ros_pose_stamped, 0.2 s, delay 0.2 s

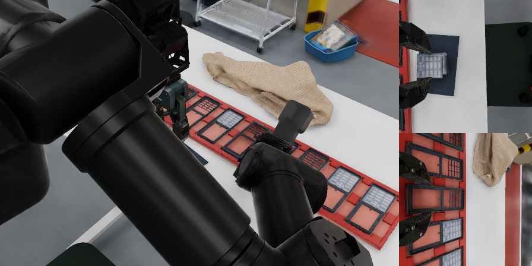R 473 -263 22, 71 1 -71, 1 -100 0, 54. L 345 5 53, -1 0 -100, 2 100 0, 47. Camera -182 -559 763, 55 49 -67, 67 -75 0
right_pose: {position: {x: 0.4725, y: -0.2632, z: 0.0218}, orientation: {x: -0.924, y: -0.006, z: -0.383, w: 0.001}}
right_gripper: {position: 0.0536}
left_pose: {position: {x: 0.3450, y: 0.0047, z: 0.0529}, orientation: {x: -0.012, y: -1.000, z: 0.000, w: 0.004}}
left_gripper: {position: 0.0465}

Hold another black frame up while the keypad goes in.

right_pose: {position: {x: 0.4677, y: -0.2425, z: 0.0471}, orientation: {x: -0.935, y: -0.085, z: -0.346, w: 0.008}}
right_gripper: {position: 0.0396}
left_pose: {position: {x: 0.3535, y: 0.0087, z: 0.0715}, orientation: {x: -0.105, y: -0.994, z: -0.001, w: 0.001}}
left_gripper: {position: 0.0425}
